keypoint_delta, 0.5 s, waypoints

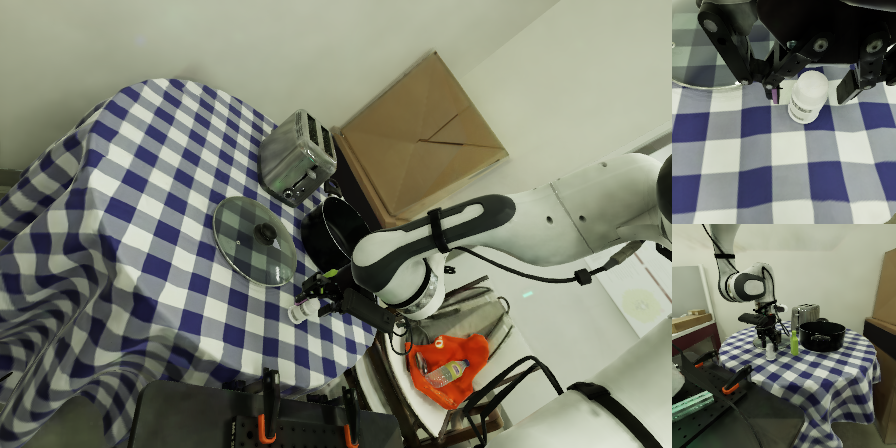R 451 505 488, 0 100 0, 100 0 8, 68. Camera 553, 48 45 75, 68 -73 0

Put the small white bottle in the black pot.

R500499499544499504456499497
